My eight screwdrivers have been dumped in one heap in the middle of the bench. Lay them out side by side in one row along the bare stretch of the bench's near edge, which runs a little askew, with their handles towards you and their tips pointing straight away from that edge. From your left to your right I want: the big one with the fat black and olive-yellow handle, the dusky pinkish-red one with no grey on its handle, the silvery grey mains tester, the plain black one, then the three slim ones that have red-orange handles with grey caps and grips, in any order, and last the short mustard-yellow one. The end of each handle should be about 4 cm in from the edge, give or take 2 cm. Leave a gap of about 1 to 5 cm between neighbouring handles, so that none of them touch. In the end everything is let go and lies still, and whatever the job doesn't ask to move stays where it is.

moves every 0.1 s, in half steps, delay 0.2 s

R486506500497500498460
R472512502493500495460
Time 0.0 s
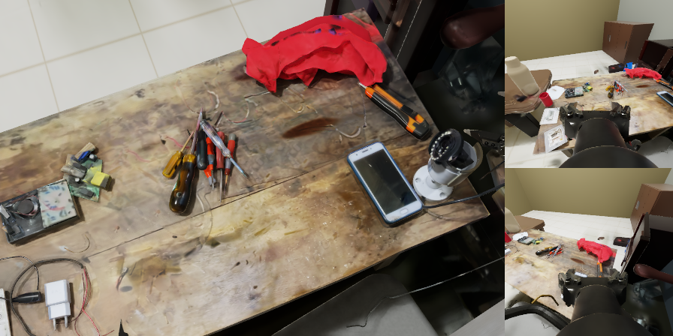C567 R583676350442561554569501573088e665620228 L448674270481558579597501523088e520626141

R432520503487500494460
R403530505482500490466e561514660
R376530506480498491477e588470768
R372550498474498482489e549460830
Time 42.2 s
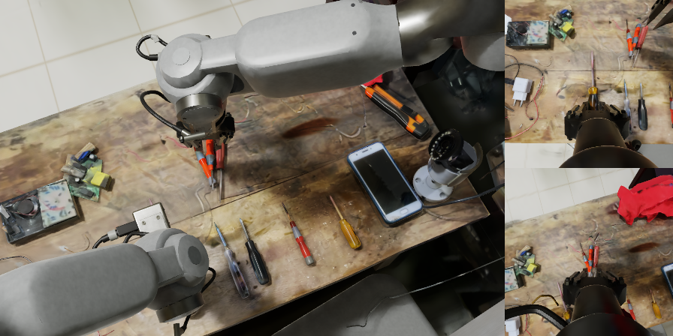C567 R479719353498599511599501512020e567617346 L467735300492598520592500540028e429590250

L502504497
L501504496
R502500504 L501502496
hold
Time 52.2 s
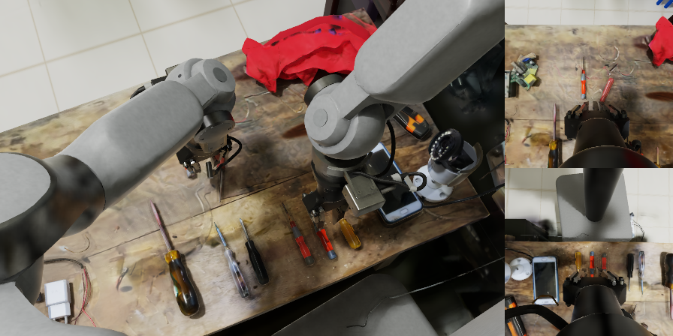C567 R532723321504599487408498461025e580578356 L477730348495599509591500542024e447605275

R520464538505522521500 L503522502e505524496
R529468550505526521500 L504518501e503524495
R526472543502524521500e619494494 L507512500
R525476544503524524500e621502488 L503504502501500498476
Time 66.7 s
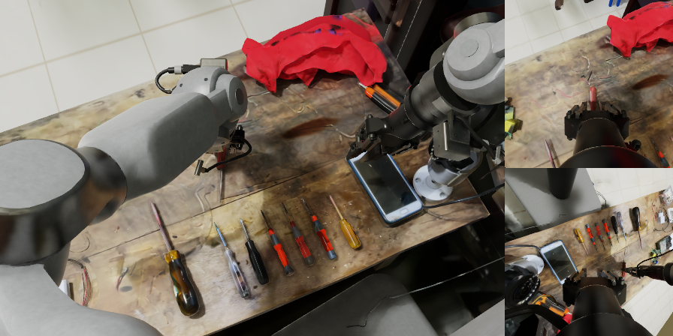C567 R542709344463593500407463499025e632572350 L484735359501598522600499501032e451606279

L497502500499500502468
L498500499499500502480
L500500500500500500485
L500500500500500500485
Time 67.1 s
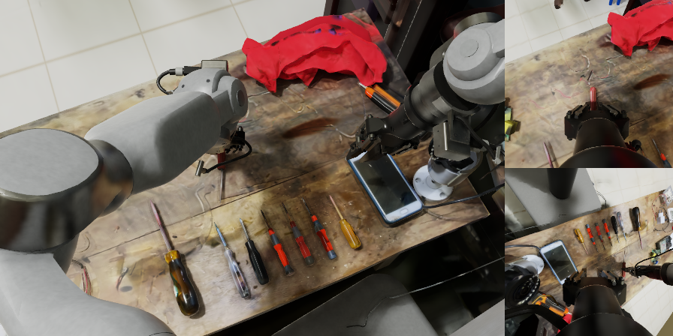C567 R542709344463593500407463499025e632572350 L484736359500598521600499501016e453605281

L498500499500500500485
L498490499
L498482499
L499460502
L500442500
L500430503
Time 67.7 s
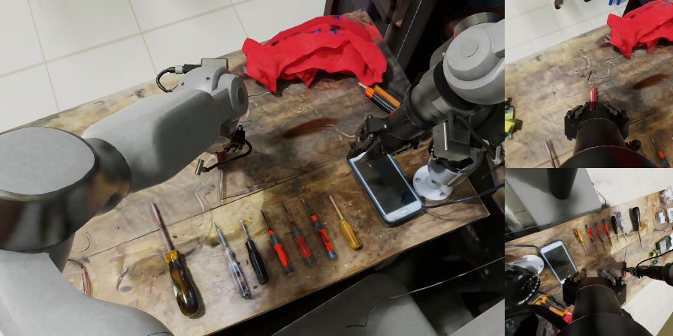C567 R542709344463593500407463499025e632572350 L484734359500598521600500501016e452603281

L503428500
L503440500e491446499
L503456500e498452503
L498478499
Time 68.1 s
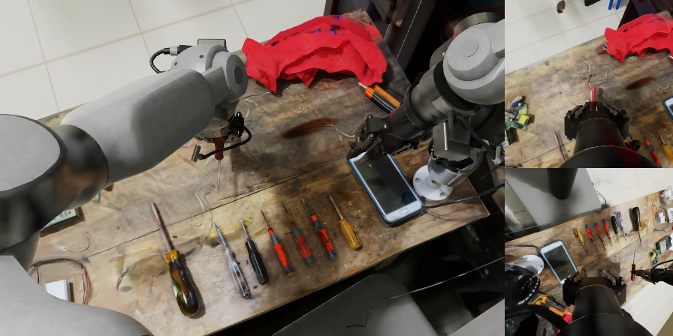C567 R542709344463593500407463499025e632572350 L484721359500598521600499501016e448595279

L503494500
hold
hold
hold
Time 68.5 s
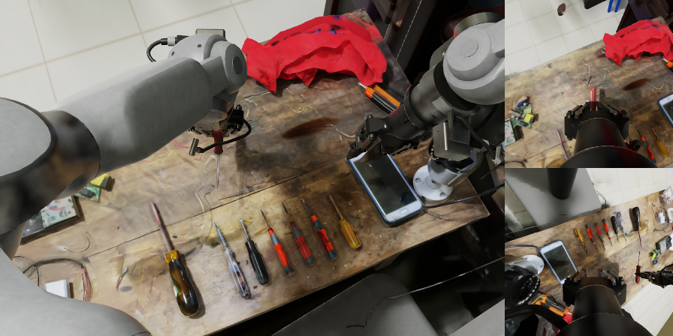C567 R542709344463593500407463499025e632572350 L484717359500598521600500501016e448589279

L502500494500508503490
L502502487504516505490
L500502468506536509490
L498504454507552515490e491458491
L498506444506562519490e496448495
L497506439507568522490
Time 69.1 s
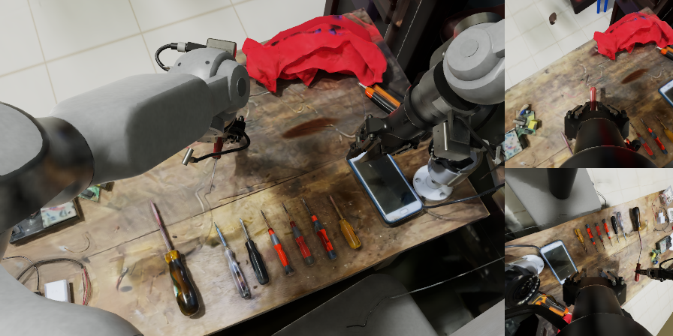C567 R542709344463593500407463499025e632572350 L484717355499597525598506481016e447587278

L500506434502568521490
L497506432499568522490
L498506437498568523490
L499508436497568522490
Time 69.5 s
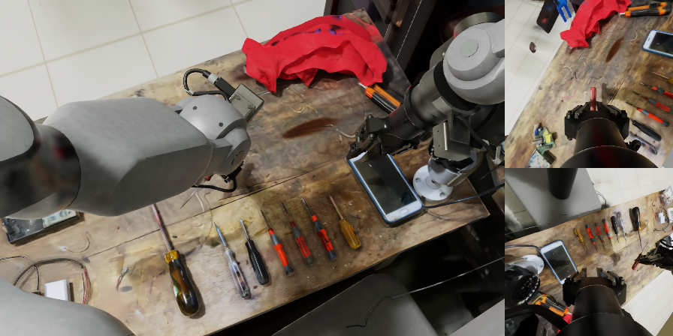C567 R542709344463593500407463499025e632572350 L483718344498595530575521438016e447577278

L499506438493568520490
L493506437491568520490
L494506439487570518490e510476502
L495506438483570517490e501484496
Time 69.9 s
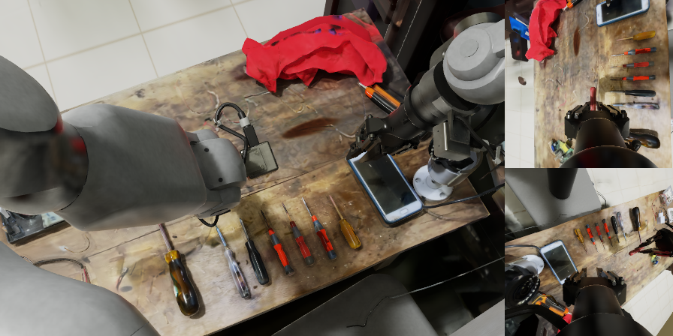C567 R542709344463593500407463499025e632572350 L483719332499596529531528409016e451569281

L495504441482566512490
L499504443481568509490
L491504443478570507490e506488502
L491506440475572504490e489500492
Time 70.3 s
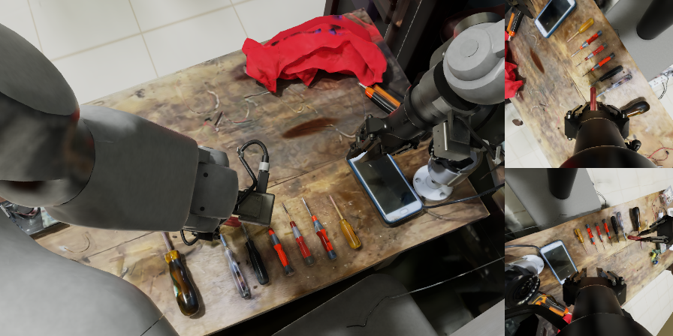C567 R542709344463593500407463499025e632572350 L484721320502598518477517404016e455564282

L494510449478568497490
L496516446475570494490
L490528449476564493490e482540497
L491538457478558489490e460564487
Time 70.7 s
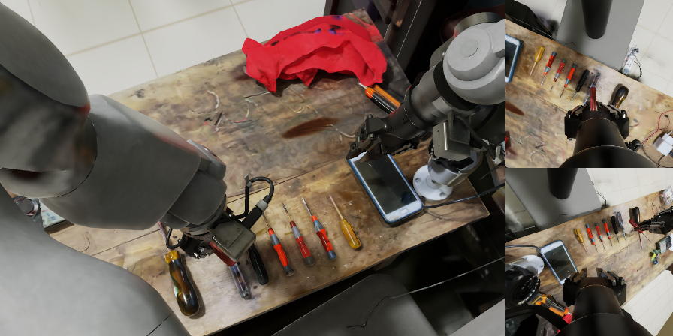C567 R542709344463593500407463499025e632572350 L484722307506600498430503429016e456563283

L499546470485538490490
L502546487492522494490
L502538494495510497490e470558484
L498532499e457556470
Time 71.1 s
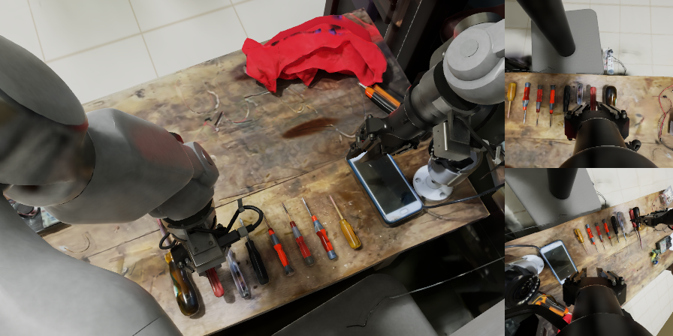C567 R542709344463593500407463499025e632572350 L482730298508598481409500459016e453572283

L505522503
L508514503
L502506501501500498514e485516487
L502502501501500498513e485512487
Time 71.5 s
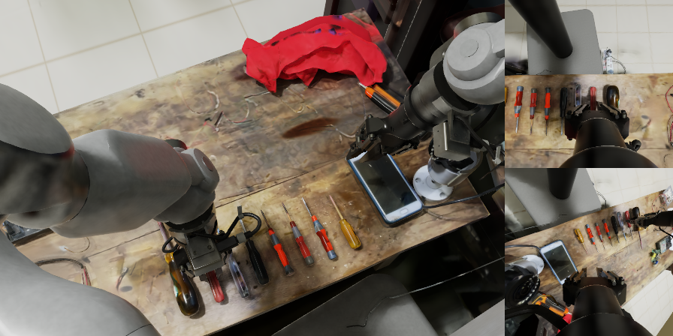C567 R542709344463593500407463499025e632572350 L482735298508597479408500461016e449581281

L502500501500500500511
hold
hold
hold
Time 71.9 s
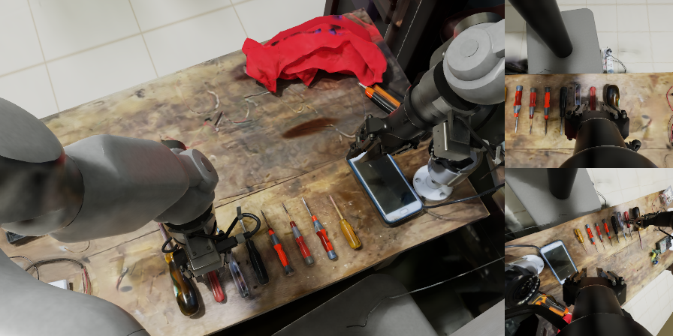C567 R542709344463593500407463499025e632572350 L482736298508598480408500461028e448582280

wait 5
L500490500
L500480500
L495456504503496500500e471476468
L490436503506494499500e460462452
L482424505514488498532
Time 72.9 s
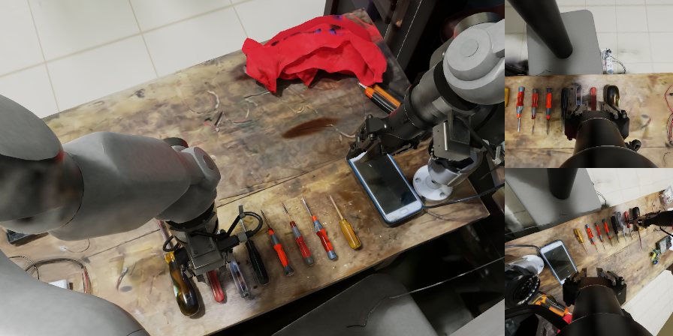C567 R542709344463593500407463499025e632572350 L482733298508598480408500462028e447580278

L473420503521482498532
L460432494528474495522
L455446488531470495506e433468362
L454460482530468492500e438490351
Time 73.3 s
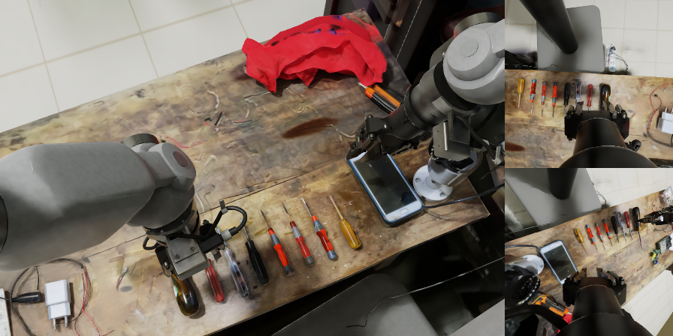C567 R542709344463593500407463499025e632572350 L477719299511599493412506452057e437570263

L459468486532468489500
L459476486529470486500
L462480485526472487500
L470486491519480491500
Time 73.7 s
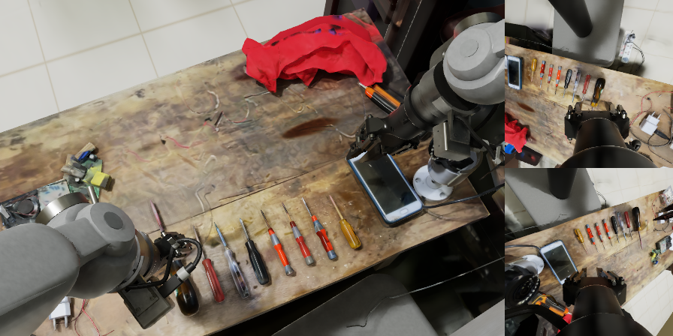C567 R542709344463593500407463499025e632572350 L467711298516597519426524437060e426567236

L484492491512488494500
L493494500507494497500
hold
hold
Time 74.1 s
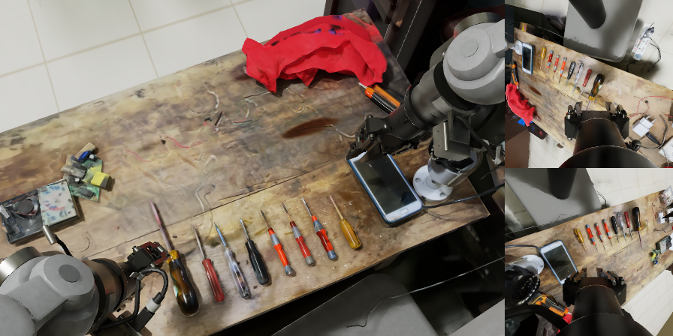C567 R542709344463593500407463499025e632572350 L462709296518593532436536432060e424569219

hold
hold
hold
hold
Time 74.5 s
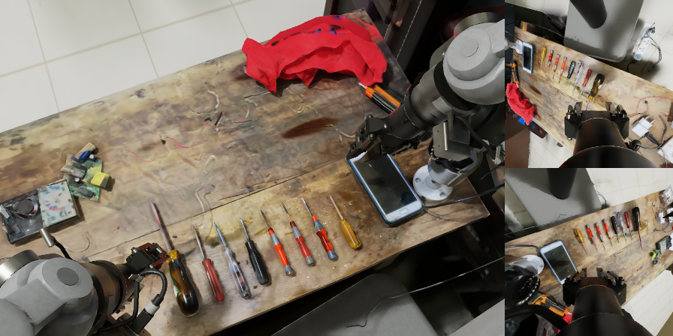C567 R542709344463593500407463499025e632572350 L462709296518593533436536432060e424569218

hold
hold
hold
hold
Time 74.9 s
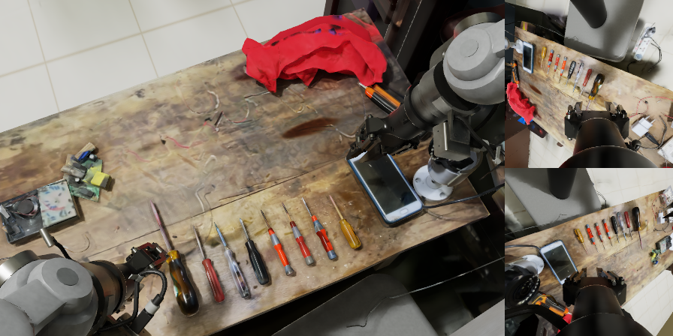C567 R542709344463593500407463499025e632572350 L462708296518593533436536432060e424569218

hold
hold
hold
hold
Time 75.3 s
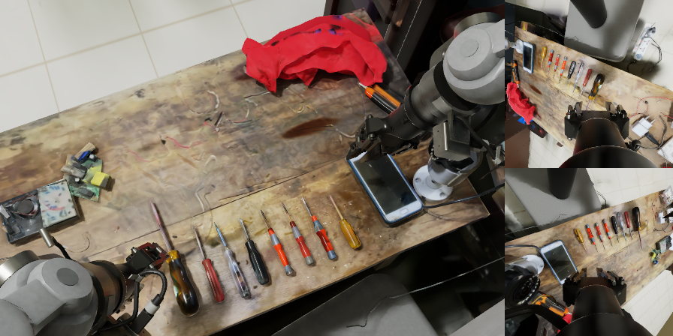C567 R542709344463593500407463499025e632572350 L462708296518593533436536432060e424569218

done
